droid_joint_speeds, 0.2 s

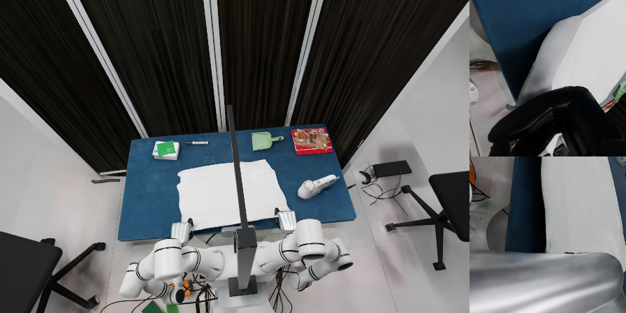R joints -4 -113 -17 -75 -93 105 -31, 229 -197 46, 45 56 -70, 84 1 55, 9, tips -18 98 105, -36 112 135, -42 82 97, -58 80 89, -63 82 58. L joints 6 -110 18 -73 95 105 26, 212 207 49, 47 -53 -70, 83 0 55, 8, tips 5 95 112, 22 106 139, 29 81 92, 42 77 76, 60 72 74. Camera -182 18 1334, 51 -3 -86, -8 -100 -2

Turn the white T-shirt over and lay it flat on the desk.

[-0.12, 0.01, 0.05, 0.01, 0.01, -0.24, 0.01, 1.00, 0.000, 0.000, 0.000, 0.000, 0.000, 0.000, 0.000, 0.000, 0.000, 0.000, 0.000, 0.000, 0.000, 0.000, 0.000, 0.08, -0.06, 0.01, 0.07, -0.11, -0.14, 0.00, 1.00, 0.000, 0.000, 0.000, 0.000, 0.000, 0.000, 0.000, 0.000, 0.000, 0.000, 0.000, 0.000, 0.000, 0.000, 0.000]
